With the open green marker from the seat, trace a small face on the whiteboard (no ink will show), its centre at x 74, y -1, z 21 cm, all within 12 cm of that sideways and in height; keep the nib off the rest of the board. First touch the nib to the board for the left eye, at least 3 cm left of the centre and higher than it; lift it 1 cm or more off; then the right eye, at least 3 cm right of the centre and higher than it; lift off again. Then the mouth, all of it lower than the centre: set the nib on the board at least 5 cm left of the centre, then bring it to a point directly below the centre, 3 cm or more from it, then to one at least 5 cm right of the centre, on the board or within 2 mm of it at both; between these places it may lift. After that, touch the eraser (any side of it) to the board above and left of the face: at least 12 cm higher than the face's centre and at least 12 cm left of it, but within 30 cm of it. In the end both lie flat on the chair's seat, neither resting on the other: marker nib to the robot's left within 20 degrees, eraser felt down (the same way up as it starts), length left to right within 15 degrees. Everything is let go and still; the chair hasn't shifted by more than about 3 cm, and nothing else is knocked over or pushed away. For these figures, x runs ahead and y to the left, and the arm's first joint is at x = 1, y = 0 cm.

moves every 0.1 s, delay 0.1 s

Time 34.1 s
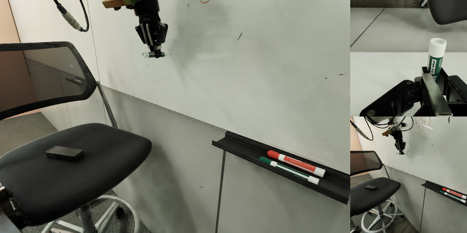C522 R483515416515597518431498573018e421422301

R511500508
R512500508
R513500508498501497490
R511501507498501497490
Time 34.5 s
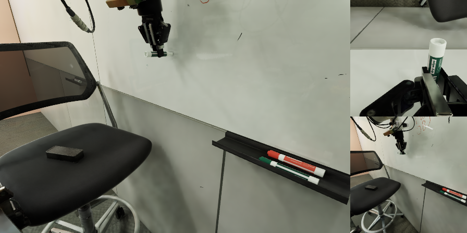C522 R485515418515597518431497573018e423423302

R509501506
R508500506
R508500506
R508500506500501497490
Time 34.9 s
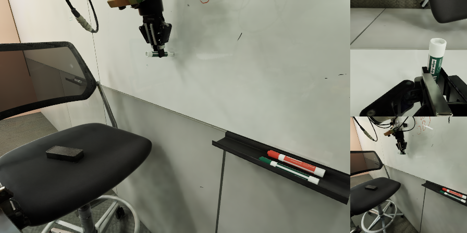C522 R485515418515598516431499572018e424423303

R508500506
R508500507
R508500506
R508500506
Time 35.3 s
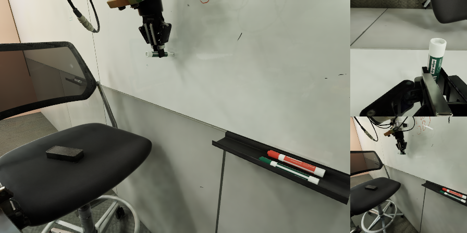C522 R485515418516598515431500572018e424424303

R508500506
R508500506
R508500506
R508500506
R508500506
R497500496
R486500486
R481500481
R489500468
R498500456
R506500453
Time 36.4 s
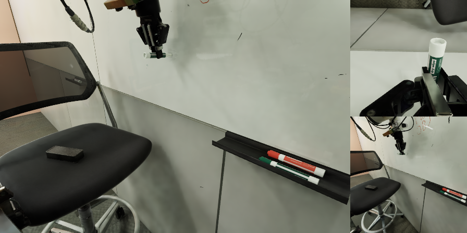C522 R484516416517597515431500572018e422422302

R517500451
R522501453
R523502457
R516502466
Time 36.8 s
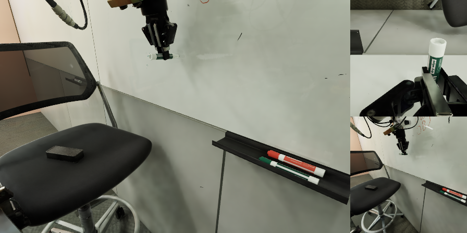C522 R491516405517597515432501574018e420420297

R514501479
R511500489
R511500495
R508500497
